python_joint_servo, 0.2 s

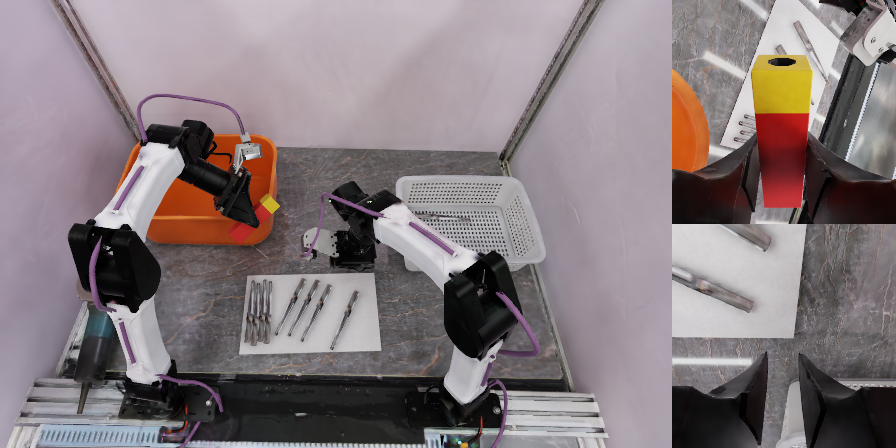R joints 34 104 85 -61 -10 -61, 296 -94 109, 4 25 -97, 99 12 7, 25. L joints -7 115 113 -84 53 40, 346 139 216, -8 -80 -60, -73 -37 58, 32. Camera -119 -44 913, 55 0 -84, 2 -100 1
right.servo_j([0.600, 1.818, 1.482, -1.058, -0.167, -1.066])
right.gripper.move(0.025)
left.servo_j([-0.126, 2.006, 1.967, -1.471, 0.925, 0.700])
left.gripper.move(0.032)

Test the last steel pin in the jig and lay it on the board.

right.servo_j([0.469, 1.753, 1.522, -1.035, -0.086, -0.614])
left.gripper.move(0.000)
